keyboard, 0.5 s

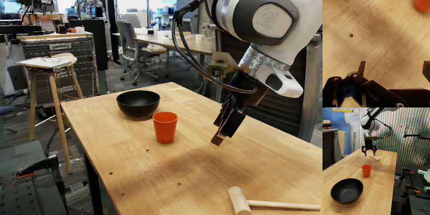R 134 281 476, -39 91 11, 27 0 96, 83. Camera 380, 0 40 92, 100 0 0

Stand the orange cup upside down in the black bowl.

> a34 r7 w60 i4 e6 j10
